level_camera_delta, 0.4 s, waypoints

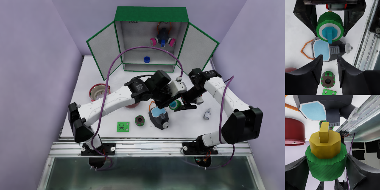R 178 677 316, -48 86 -18, 28 -4 -96, 62. L 122 613 300, 68 72 16, 27 -4 -96, 29. Camera 850, 0 87 49, 100 0 0

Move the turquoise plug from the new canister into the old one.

R501501500500500500459 L529528509499499501499
